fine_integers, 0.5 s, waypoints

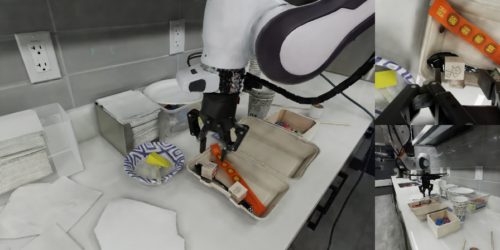R 566 139 86, 0 0 -100, -100 -1 0, 52. Camera 405 528 422, 44 -72 -53, -84 -54 4
56599,13864,8647,22270,-22093,4,5196

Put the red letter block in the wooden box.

56639,14507,4126,22253,-22099,-22,5219
